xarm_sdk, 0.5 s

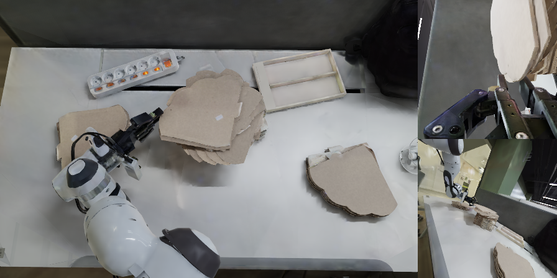R 657 314 164, 68 -73 -9, -6 6 -100, 23. Camera 255 167 1193, 30 0 -95, 0 -100 0
arm.set_servo_cartesian([657.4, 314.0, 164.4, -94.9, -0.1, -137.1])
arm.set_gripper_position(221)

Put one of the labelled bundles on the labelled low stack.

arm.set_servo_cartesian([658.6, 312.6, 169.8, -95.0, -0.2, -136.4])
arm.set_gripper_position(1)
